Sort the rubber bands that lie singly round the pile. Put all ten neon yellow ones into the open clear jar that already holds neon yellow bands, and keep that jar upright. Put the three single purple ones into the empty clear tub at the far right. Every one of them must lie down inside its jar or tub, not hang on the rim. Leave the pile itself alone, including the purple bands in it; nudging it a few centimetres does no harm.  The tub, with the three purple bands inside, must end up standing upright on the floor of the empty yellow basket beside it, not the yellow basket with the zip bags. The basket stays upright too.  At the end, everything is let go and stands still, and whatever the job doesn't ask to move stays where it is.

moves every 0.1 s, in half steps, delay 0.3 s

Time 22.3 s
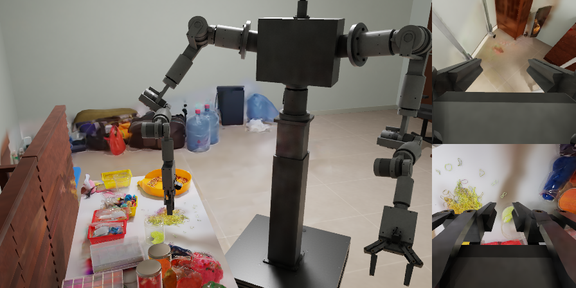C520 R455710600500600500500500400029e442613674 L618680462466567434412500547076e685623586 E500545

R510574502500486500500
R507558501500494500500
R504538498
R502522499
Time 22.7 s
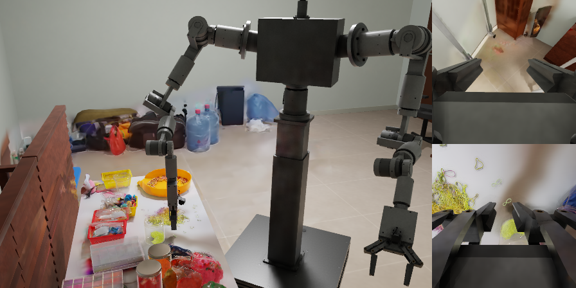C520 R457728602500600500512500401029e447615673 L618680462466567434412500547076e685623586 E500545

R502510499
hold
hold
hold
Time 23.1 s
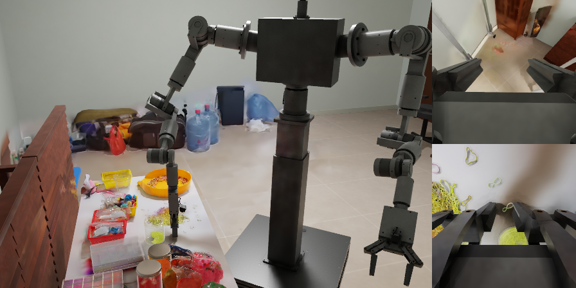C520 R457732602500600500512500401029e449616671 L618680462466567434412500547076e685623586 E500545

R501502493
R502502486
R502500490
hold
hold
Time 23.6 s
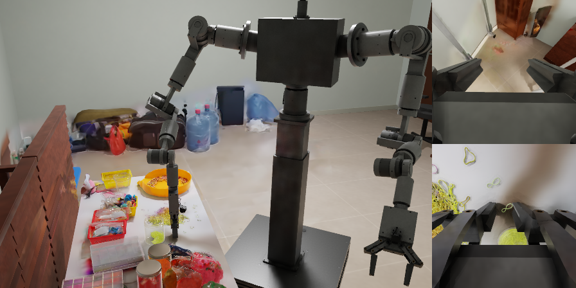C520 R457732601500600500512500401029e450616671 L618680462466567434412500547076e685623586 E500545

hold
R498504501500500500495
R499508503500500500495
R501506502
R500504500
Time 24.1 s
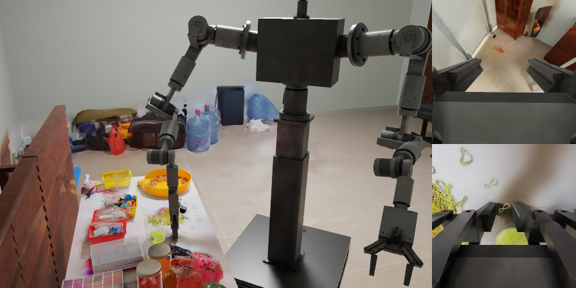C520 R457732600500600500512500401026e450616670 L618680462466567434412500547076e685623586 E500545

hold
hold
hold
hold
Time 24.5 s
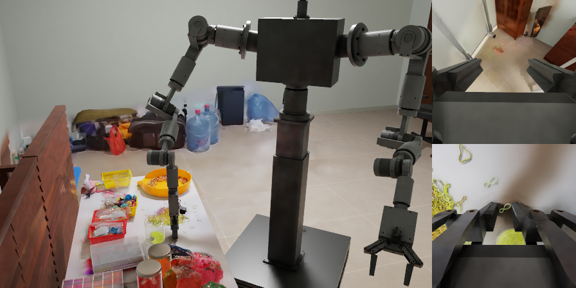C520 R457733601500600500512500401024e450616670 L618680462466567434412500547076e685623586 E500545

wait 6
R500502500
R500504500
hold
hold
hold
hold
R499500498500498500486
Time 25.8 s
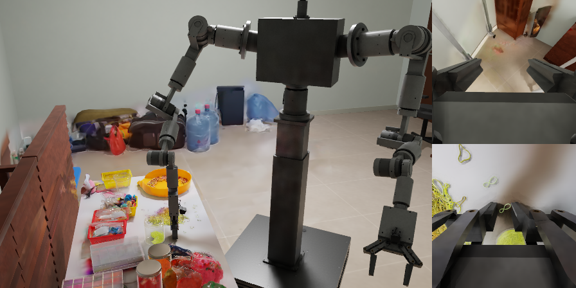C520 R457733601500600500512500401022e450616670 L618680462465567435412500547076e685623586 E500545

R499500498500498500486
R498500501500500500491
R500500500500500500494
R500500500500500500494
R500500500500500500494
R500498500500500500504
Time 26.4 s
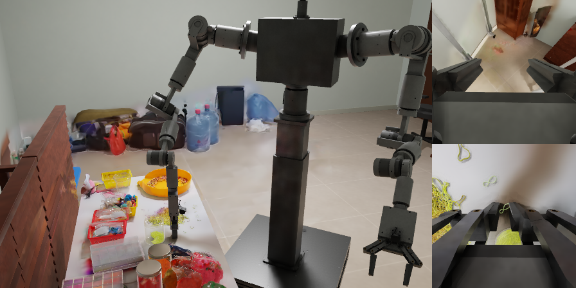C520 R457733600500600500512500401017e450615670 L618680462465567435412500547076e685623586 E500545

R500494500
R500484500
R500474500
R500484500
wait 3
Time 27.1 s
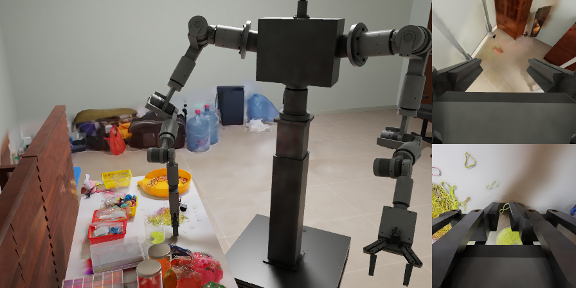C520 R458730601501600500513500401017e449615671 L618680462465567435412500547076e685623586 E500545

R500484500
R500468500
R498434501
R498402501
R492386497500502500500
